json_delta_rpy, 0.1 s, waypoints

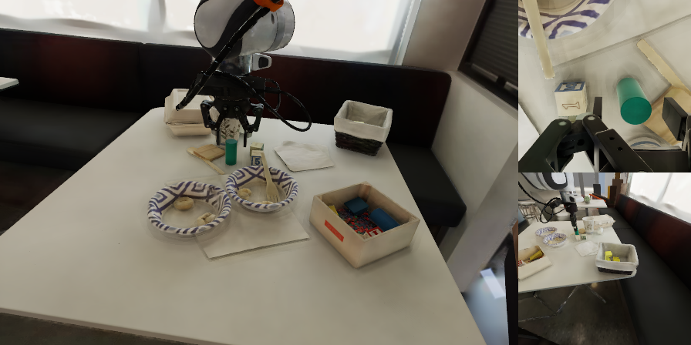R 711 -127 59, -1 -1 -100, 88 48 -2, 60. Camera 312 409 397, 43 -73 -53, -84 -54 6

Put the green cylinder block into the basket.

{"arm": {"position": {"x": 1.8, "y": -0.3, "z": -5.6}, "rotation": {"roll": 0.3, "pitch": -0.5, "yaw": 0.3}}}
